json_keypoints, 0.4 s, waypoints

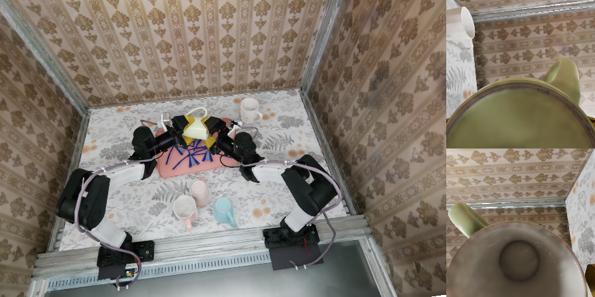R 357 -20 238, 70 72 4, 1 5 -100, 92. L 368 22 245, 46 -89 3, -9 -1 100, 79. Camera -192 -49 961, 54 -4 -84, -10 -100 -2
{"right": {"points": [273.4, -105.9, 232.6, 356.7, -23.0, 293.7, 357.5, -17.1, 181.6]}, "left": {"points": [313.3, 128.7, 241.2, 364.1, 21.6, 294.1, 372.9, 22.8, 195.6]}}

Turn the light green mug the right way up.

{"right": {"points": [275.9, -100.8, 236.3, 358.5, -18.9, 300.0, 361.7, -12.4, 187.3]}, "left": {"points": [313.1, 128.6, 241.5, 365.8, 21.7, 273.7, 370.9, 22.4, 216.5]}}
